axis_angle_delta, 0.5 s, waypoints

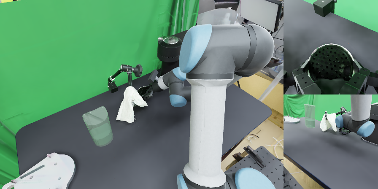R 655 -8 27, 51 43 -74, 64 -77 0, 82. Camera 57 334 748, 60 -32 -73, -47 -88 0

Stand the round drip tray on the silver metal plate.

position: -0.1 0.0 4.1; rotation: -0.61 0.76 -0.24 0.4; gripper: 7.8
